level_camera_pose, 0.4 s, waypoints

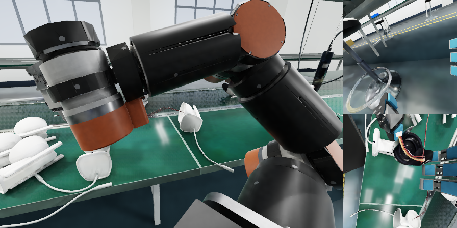R -214 188 397, 27 96 -5, -12 -2 -99, 61, tips -99 -54 143, -122 -144 145, -85 -146 139, -53 -154 133. L -583 785 -151, -87 38 30, 36 7 93, 144, tips -105 36 147, -157 204 127, -127 221 126, -95 235 127. Base. Head -51 25. Camera 335, 0 41 91, 100 -1 0
R446547349527596495488498401061t500500500i500500500m500500500r500500500 L354696212413538530536507593144t500500500i500500500m500500500r500500500 B500500500 E500500

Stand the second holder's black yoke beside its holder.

R453547349527596498493500400059t500499500 Li500501499 E501499
